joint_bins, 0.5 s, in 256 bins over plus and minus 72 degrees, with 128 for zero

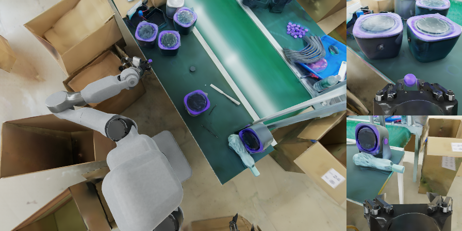R joints -133 52 110 123 49 -34 -53, 291 -445 161, 74 31 -60, 38 -92 -1, 88. L joints 133 -41 -89 -128 -100 23 -45, 305 603 66, 58 48 -66, 64 -77 2, 25. Camera 134 -4 1133, 11 19 -97, 87 -50 0

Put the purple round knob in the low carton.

128 128 128 128 128 128 128 255 139 112 134 142 144 115 154 0
